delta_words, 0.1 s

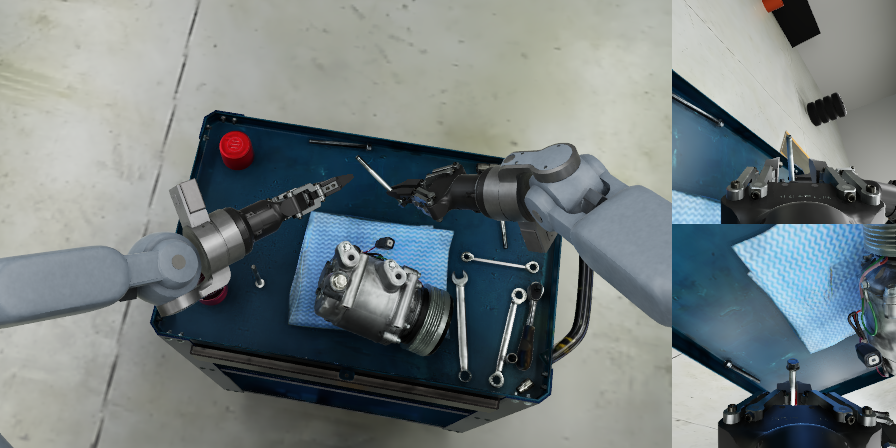R 87 1043 416, -68 67 28, -55 -22 -80, 7. L 8 1008 419, 80 29 53, 45 -87 -20, 33. Camera 1160, 0 94 33, 100 0 0

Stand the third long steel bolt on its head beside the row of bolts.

R left 5 up 2 away 2 tipaway 1 ccw 1 tipleft 1 close 7 L right 2 down 2 away 1 tipnear 1 ccw 1
